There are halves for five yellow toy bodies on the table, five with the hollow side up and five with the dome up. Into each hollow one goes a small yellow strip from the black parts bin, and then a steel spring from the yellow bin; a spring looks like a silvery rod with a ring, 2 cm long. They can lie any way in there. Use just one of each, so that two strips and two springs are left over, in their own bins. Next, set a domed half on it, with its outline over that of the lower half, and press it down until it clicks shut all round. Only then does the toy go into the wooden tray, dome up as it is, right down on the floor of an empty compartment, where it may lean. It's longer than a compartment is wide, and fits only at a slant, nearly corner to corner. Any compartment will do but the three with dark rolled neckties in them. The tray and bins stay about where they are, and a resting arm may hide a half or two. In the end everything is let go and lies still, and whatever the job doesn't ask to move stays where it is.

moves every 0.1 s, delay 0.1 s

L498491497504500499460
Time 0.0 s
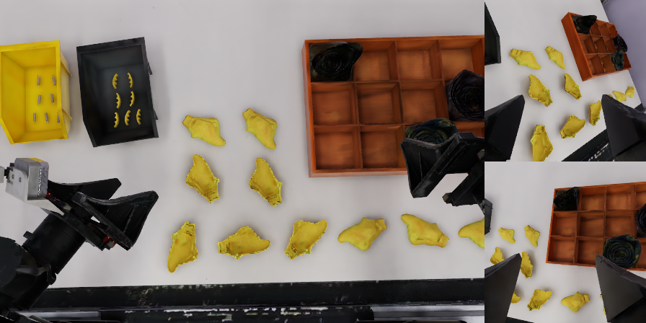C579 R562639287478542588595528511087 L460660274553526581574439472087

L497481495508500497460
L493487506506502504460
L489495519504503512472
L489508530499504518477
L493515534495506521489
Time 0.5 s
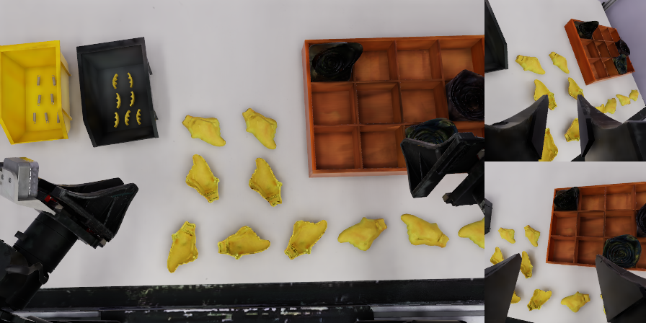C579 R562639287478542588595528511087 L457658275551524583575441471032

L497514532494508521500
L496512531495507520500
L494509532495506519500
L493511533494505519500
L490515535492503519500
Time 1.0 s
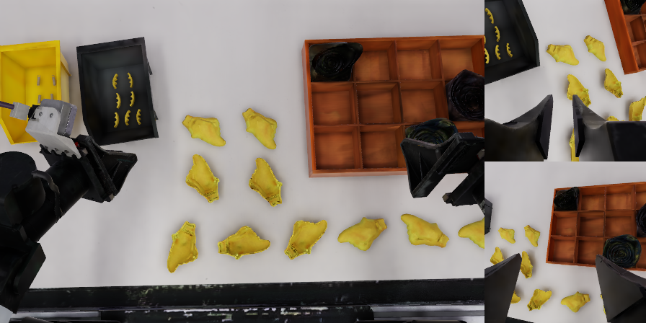C579 R562639287478542588595528511087 L454672290544553572588458477022

L489517535491502519500
L487518535490500519500
L486518534490499519500
L486518534489499519500
L486520533488498519500
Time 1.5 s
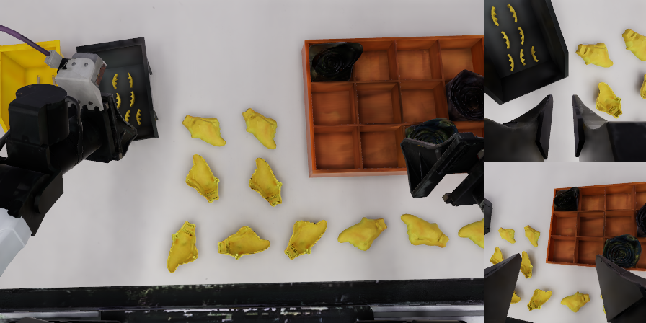C579 R562639287478542588595528511087 L452681301533572562594472482022

L486521532486498518500
L486523529486497518500
L489514517490499513500
L490514512490499511500
L490513509491499510500
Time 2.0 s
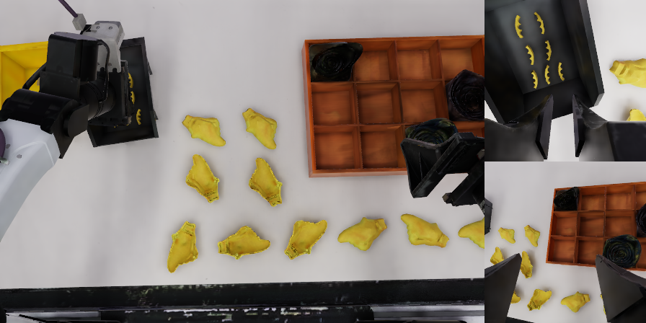C579 R562639287478542588595528511087 L447694314515588546599489490022

L493512514491499509500
L494509509493500507500
L495508503494500506500
L496504500496501504500
L497503503497501504500
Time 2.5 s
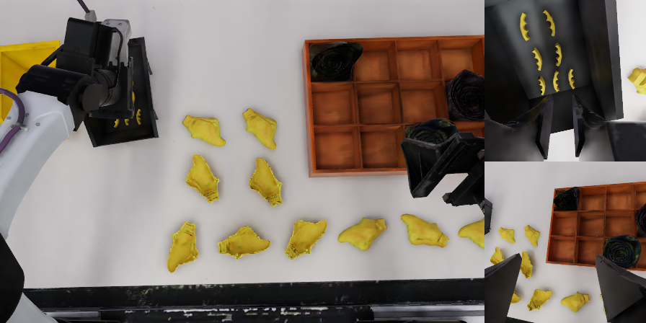C579 R562639287478542588595528511087 L445700316508593536600495492022

L498504504497501503500
L498504504497501503500
L498502504497501503500
L498501504498501502500
L499500504498501502500
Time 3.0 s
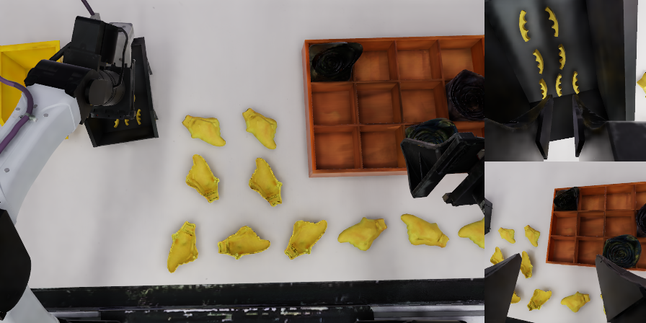C579 R562639287478542588595528511087 L444705317505595531600497493022

L499499503
L499496504
L499494504
L499493504
L499493504
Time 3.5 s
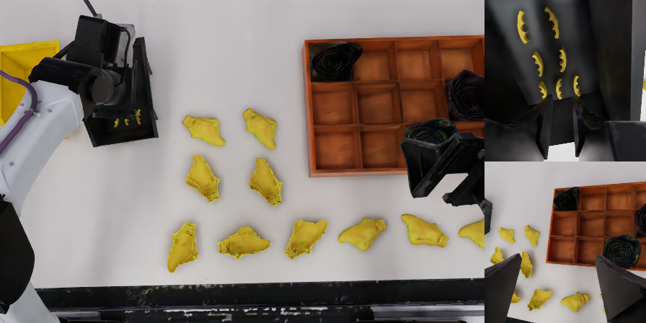C579 R562639287478542588595528511087 L444706317504595529600498493022

L499493503
L500494503
L499497501
hold
hold
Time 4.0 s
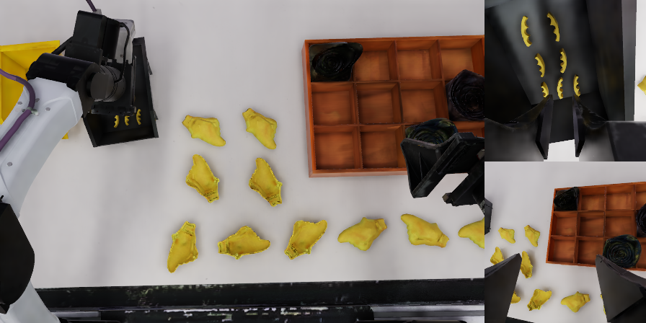C579 R562639287478542588595528511087 L444704318504595530600498492022

hold
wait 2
L499507499498500501500
L498514497496500501500
L497520496495500502500
L497522495494500502500
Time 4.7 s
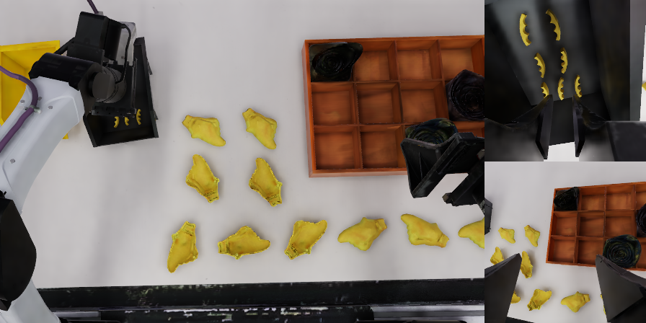C579 R562639287478542588595528511087 L444707317503596528600499492022

L497520495495500501500
L497517495496500501500
L498514496497500501500
L497513496497500501500
L497512496497500501478
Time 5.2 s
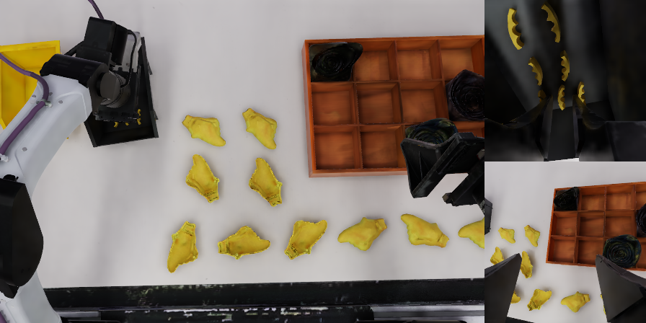C579 R562639287478542588595528511087 L444712316502597523600500491022

L498512496497500501478
L496512496497500501487
L495512496497499502495
L495512496497499502495
L495512496497499502495
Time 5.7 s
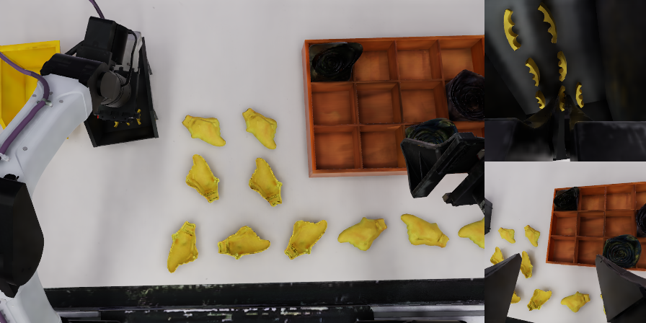C579 R562639287478542588595528511087 L444712316503597522600499491006

L497496500502499501495
L498480504506499499495
L499466507510499498495
L500453509514499497495
L501440510517499496495
L502433510518500495495
